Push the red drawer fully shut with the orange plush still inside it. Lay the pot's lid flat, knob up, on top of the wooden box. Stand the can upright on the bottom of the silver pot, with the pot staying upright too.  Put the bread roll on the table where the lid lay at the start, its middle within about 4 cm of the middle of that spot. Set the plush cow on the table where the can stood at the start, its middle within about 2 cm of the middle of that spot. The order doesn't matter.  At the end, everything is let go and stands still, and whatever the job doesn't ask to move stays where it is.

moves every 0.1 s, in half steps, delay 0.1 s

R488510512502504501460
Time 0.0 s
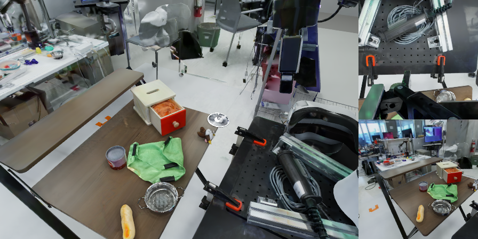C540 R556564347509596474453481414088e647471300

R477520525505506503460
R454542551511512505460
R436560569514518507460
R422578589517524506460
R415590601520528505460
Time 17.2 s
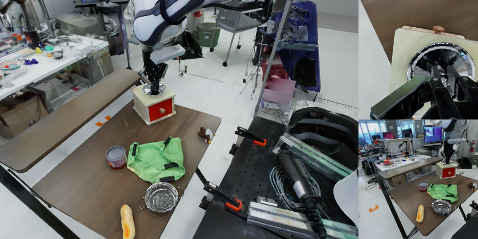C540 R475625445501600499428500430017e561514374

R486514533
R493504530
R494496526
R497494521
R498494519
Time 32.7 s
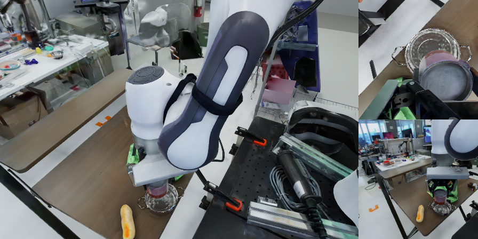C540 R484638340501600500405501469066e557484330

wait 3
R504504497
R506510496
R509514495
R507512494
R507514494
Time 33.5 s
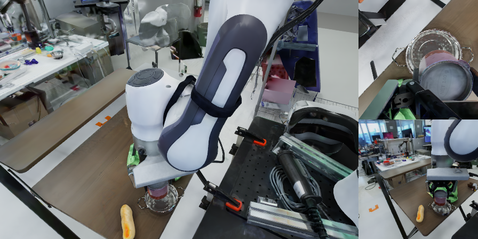C540 R485639339502600500405501469066e556485330

R508514493
R508516493
R505512494
R505514494
R504516495
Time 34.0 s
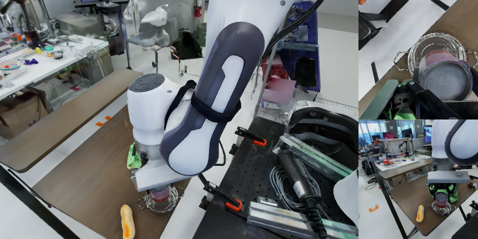C540 R486642339502600499405502469066e555486330

R502516496
R502518496
R501520498
R498518499
R498518499
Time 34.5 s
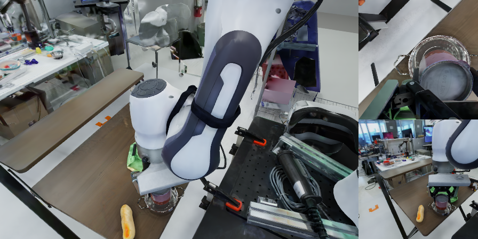C540 R487645338502600499405502469066e554488330

R496520500
R496518500
R493520501
R493520501
R493518501
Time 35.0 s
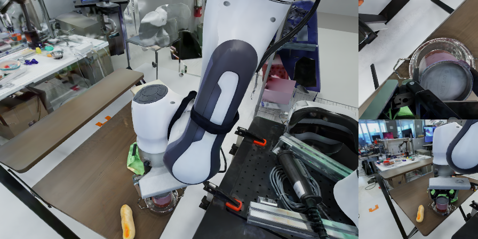C540 R487648338502600499405502469066e552490330

R493520501
R493520501
R495518502
R495514502
R494508504
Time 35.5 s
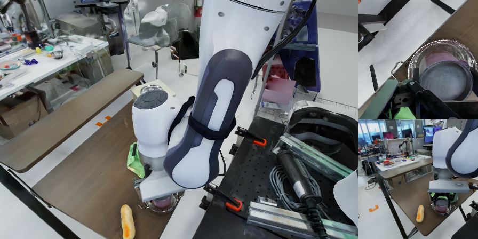C540 R487651338502600499405502469066e550492331

R495508502
R495508502
R495508502
R496508503
R498508504
R500500500500500500490
R500500500
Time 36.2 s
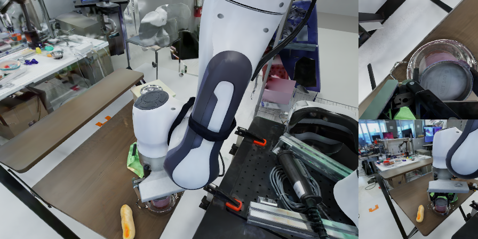C540 R486651338501600499405500469066e550492330

hold
hold
R500498500500500500519
R500498500500500500519
R500482500500500500519
R500466500500500500512
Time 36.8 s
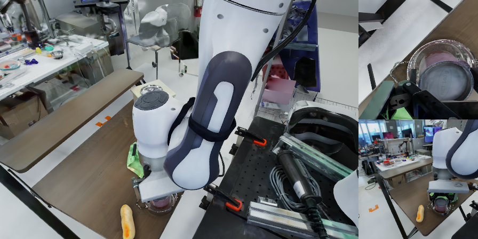C540 R486651338501600499405500468077e550492330

R494432495
R491400487
R465394457
R443400429
R424428404499504497500
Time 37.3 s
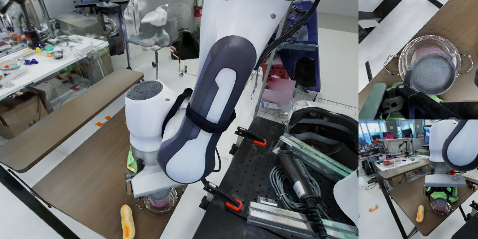C540 R481643336499600500405499468085e552489328

R414458391
R425480405
R434496424
R459504461
R477506487
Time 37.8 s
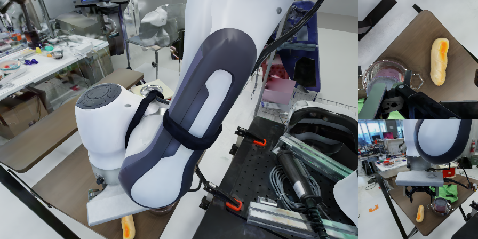C540 R466636318499600499405499468085e551489320

R492502503
R500498509
R503492508
R506490507
R505490504
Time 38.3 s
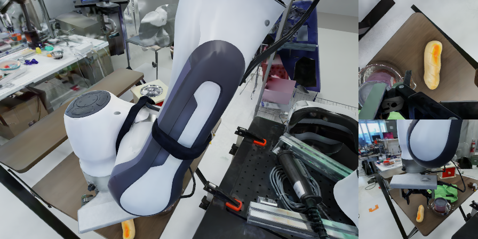C540 R464637317500600499405499469085e549492319

R505492504
R505492503
R504494500
R505494498
R504494497
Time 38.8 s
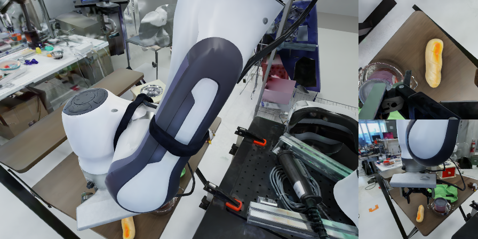C540 R464637318501600500405501470085e549492320

R504494497
R504494497
R504496497
R505500498
R505502498
R504502500
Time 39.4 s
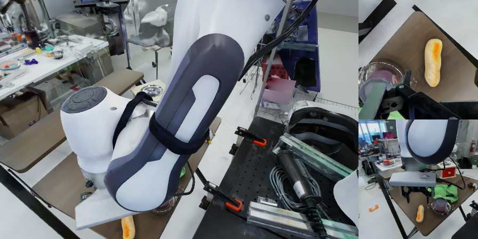C540 R464636317501600499405500470085e550491320

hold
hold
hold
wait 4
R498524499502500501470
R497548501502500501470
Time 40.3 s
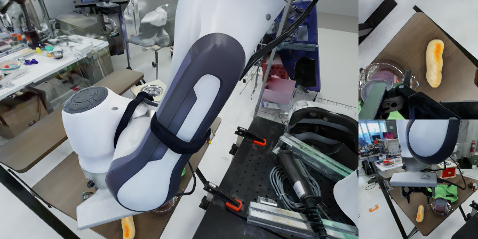C540 R465636317501600499405501470084e550491320

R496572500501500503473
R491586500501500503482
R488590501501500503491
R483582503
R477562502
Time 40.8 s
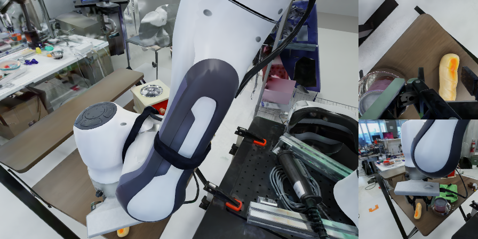C540 R467645317502600499405501470054e547495320

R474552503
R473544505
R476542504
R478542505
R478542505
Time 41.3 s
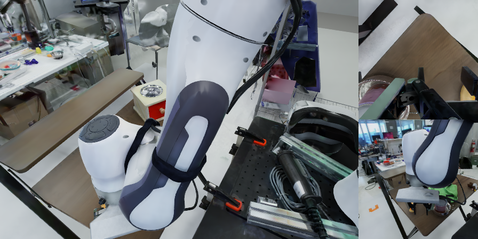C540 R467651317501600499405501470054e544500320

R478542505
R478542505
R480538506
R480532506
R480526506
